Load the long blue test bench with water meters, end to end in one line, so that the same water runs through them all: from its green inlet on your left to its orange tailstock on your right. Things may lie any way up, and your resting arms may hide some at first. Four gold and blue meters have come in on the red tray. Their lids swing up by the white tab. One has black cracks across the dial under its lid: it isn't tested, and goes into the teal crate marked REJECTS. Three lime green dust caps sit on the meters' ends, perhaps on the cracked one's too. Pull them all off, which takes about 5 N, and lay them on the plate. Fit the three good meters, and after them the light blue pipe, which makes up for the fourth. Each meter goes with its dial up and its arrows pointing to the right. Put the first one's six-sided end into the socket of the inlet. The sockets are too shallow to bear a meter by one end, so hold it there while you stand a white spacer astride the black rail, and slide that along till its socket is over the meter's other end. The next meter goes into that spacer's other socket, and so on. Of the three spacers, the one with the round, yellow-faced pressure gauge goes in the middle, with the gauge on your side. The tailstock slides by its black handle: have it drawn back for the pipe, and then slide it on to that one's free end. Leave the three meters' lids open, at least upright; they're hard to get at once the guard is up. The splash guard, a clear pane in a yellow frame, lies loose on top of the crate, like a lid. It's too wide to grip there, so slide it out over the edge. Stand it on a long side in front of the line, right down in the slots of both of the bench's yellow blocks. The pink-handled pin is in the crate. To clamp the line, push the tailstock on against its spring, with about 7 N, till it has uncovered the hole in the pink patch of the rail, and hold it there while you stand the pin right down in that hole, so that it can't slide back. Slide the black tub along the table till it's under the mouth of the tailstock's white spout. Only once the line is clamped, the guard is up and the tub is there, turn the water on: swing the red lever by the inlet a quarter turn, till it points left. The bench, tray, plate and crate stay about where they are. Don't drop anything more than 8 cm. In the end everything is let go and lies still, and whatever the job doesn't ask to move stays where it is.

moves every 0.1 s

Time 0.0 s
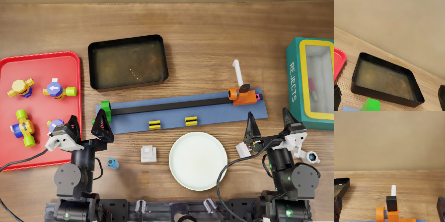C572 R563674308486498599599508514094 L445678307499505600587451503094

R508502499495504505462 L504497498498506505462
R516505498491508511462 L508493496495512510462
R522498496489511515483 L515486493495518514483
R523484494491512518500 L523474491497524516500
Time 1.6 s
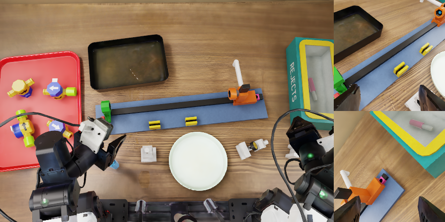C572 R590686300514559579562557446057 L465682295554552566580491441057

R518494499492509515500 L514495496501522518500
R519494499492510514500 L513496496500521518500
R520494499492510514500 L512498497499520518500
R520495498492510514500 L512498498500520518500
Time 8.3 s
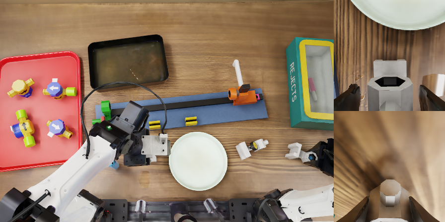C572 R609726283463592513464499407036 L483713286534594501506499400057

R501500500500500499490
R500500500500500500490
R500499500500500500490
R504475503502499497490
R508451506504497494490
R498444507507492493490
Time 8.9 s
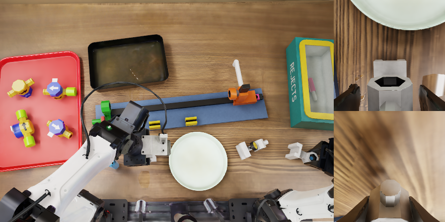C572 R607721282461591512464497407036 L483713286534594501506499400057

R490450509511488493490
R478467510513483494490
R477478516516481493490
R473484516517478494490
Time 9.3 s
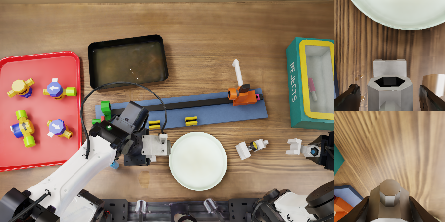C572 R601707285468593518481513403036 L483713286534594501506499400057

R469486514517477496490
R468487514517477496490
R467487515517477496490
R467487515517478496490
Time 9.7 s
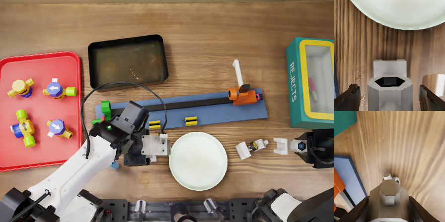C572 R591703289469592525505528404036 L483713286534594501506499400057

R467488515517478497490
R467488514517478497490
R467489514517478498490
R466489514518478498490
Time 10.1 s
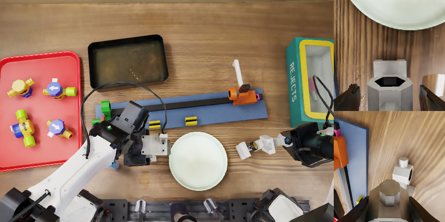C572 R580700294467589533528542414036 L483713286534594501506499400057

R466489514517478499490
R465489513517478499490
R465489513517478499490
R464490512516478500490
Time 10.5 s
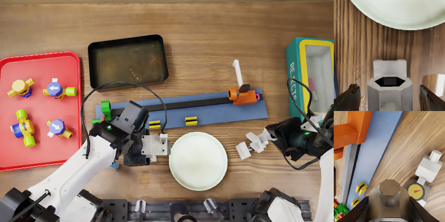C572 R570698298462584539549554432036 L483713286534594501506499400057

R464490511516478500490
R464491510516478500490
R464491510516478500490
R465491510515479501490
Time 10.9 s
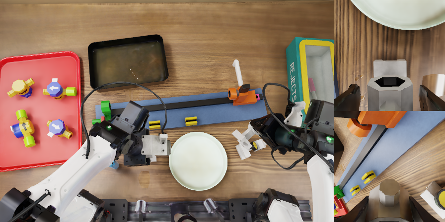C572 R559696303454578543564562455036 L483713286534594501506499400057

R465491509515479501490
R465495508513479501490
R464498508512478502490
R465499508512478502490
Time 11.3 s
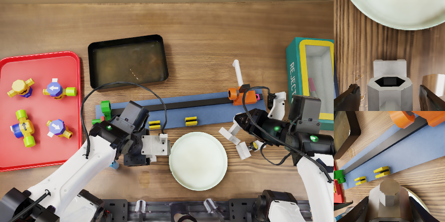C572 R548694307445571544572567481036 L483713286534594501506499400057

R465500507513478501490
R465498506514478501490
R465497506514478502490
R466498506514479502490
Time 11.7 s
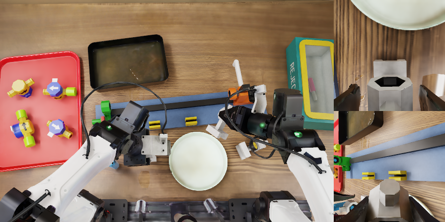C572 R538694310437565542573568505036 L483713286534594501506499400057

R466499506514478502490
R465491511515479502490
R464483517517480502490
R463481518519479503490
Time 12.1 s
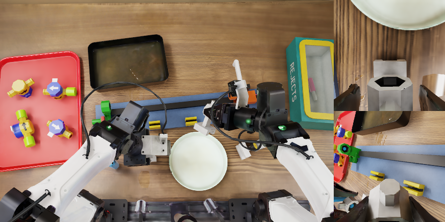C572 R526693314427558537568565533036 L483713286534594501506499400057

R463480519522479503490
R464485515521478504490
R464488513520477504490
R464489513520477504490
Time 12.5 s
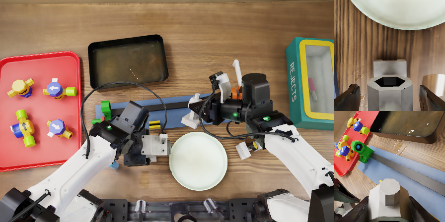C572 R515693319419549531557558558036 L483713286534594501506499400057

R464488513521476505490
R464488513522476505490
R463488513522476506490
R463489512522477507490
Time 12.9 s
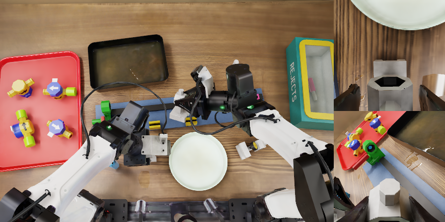C572 R503693323411541520540547579036 L483713286534594501506499400056

R464490512522477507490
R464492511521477507490
R464493511521477508490
R464494511521477509490
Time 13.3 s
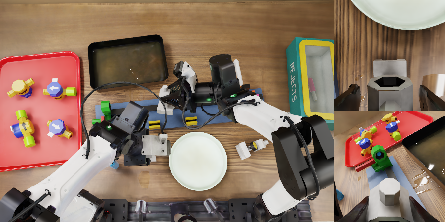C572 R492694326406534507519534592036 L483713286534594501506499400056

R465495510521478510490
R466496510521478510490
R467498509520478510490
R476507507517483509490
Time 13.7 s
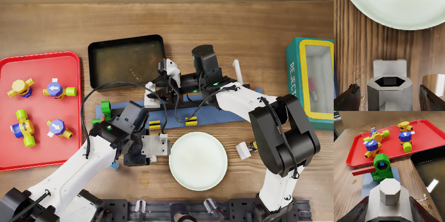C572 R483695330404528495500519598036 L483713286534594501506499400056

R485514503512487507490
R492516501507492505490
R495512500504494504490
R497508499502496503490
